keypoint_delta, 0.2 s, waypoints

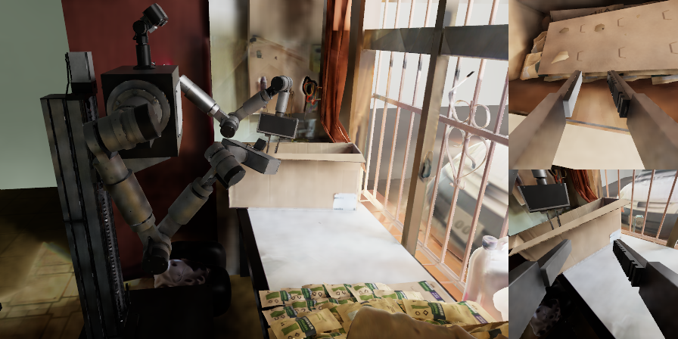R 49 365 1101, 47 32 82, 81 22 -55, 44. L 71 480 1493, -18 98 0, 98 18 -6, 28. Camera 717, 0 34 94, 100 0 0

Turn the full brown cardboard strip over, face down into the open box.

R499498502496499502503501497 L498507492463493505514501501
